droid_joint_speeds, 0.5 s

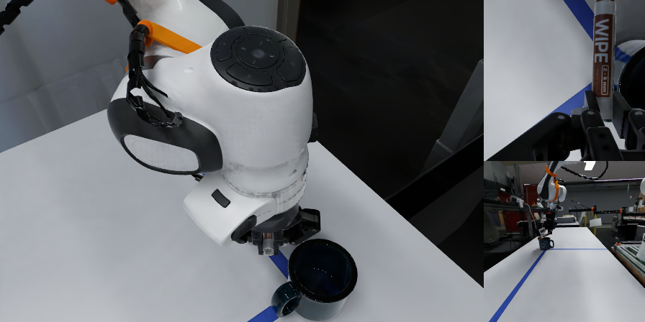R joints 5 28 -33 -115 32 141 79, 562 -269 153, 11 4 -99, 79 -61 6, 18. Camera 367 -493 674, 36 54 -76, 83 -56 0

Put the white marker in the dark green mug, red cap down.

[0.20, 0.48, -0.29, 0.65, -0.78, -0.39, 0.33, 1.00]
